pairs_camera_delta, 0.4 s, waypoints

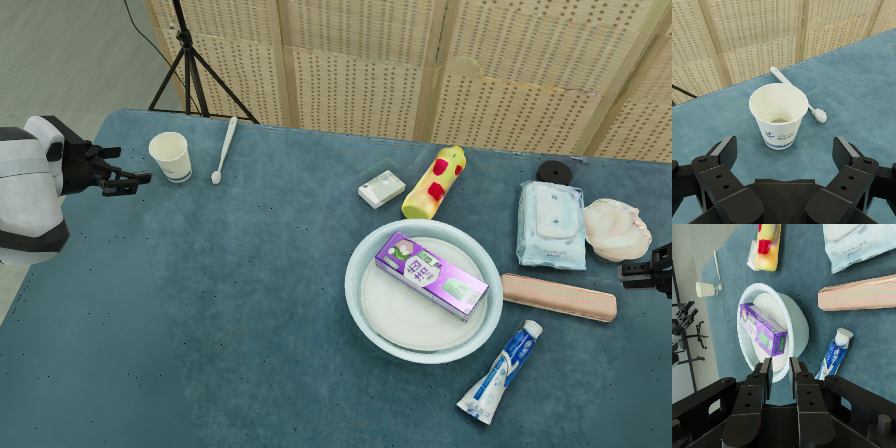R 397 70 678, -73 15 67, 61 58 53, 17. L -373 -109 940, 53 -19 83, 76 54 -36, 84. Camera 847, 0 -54 -84

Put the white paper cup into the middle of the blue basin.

R: position x=+0 y=-1 z=+0 rotation rx=+0.3 ry=-0.1 rz=-0.1 grip=+1 | L: position x=-4 y=-6 z=+9 rotation rx=+1.4 ry=+0.3 rz=-0.9 grip=+1
